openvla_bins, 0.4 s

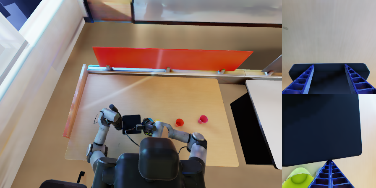R 8 265 1226, -47 6 88, -4 -100 5, 3. L -170 271 1215, 14 45 88, -7 -88 47, 64. Camera 1337, 0 -45 -89

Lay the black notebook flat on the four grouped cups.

197 134 121 128 134 140 6 198 127 126 128 134 140 159
